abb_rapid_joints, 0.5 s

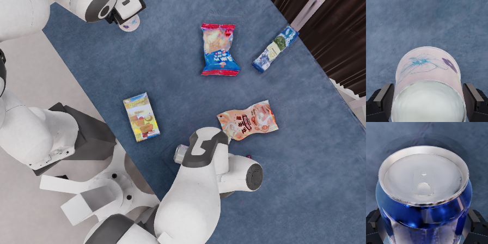R joints 23 14 -8 -150 50 140 -21, 327 -96 33, -30 40 -87, -81 -59 0, 61. L joints 11 -1 10 -147 0 146 65, 420 405 140, 0 0 -100, -100 0 0, 60. Camera 307 -93 1214, 5 10 -99, 81 -58 -1
T_ROB_R: MoveAbsJ [23.4,13.5,-8.4,-149.7,49.6,139.5,-21.3], vmax, fine, tool0;
T_ROB_R: g_MoveTo 61.3;
T_ROB_L: MoveAbsJ [10.8,-0.7,9.7,-147.0,0.1,146.0,65.3], vmax, fine, tool0;
T_ROB_L: g_MoveTo 59.8;

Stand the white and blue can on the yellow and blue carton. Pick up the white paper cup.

T_ROB_R: MoveAbsJ [23.3,3.2,-10.0,-152.2,41.0,134.6,-12.6], vmax, fine, tool0;
T_ROB_L: g_MoveTo 59.9;
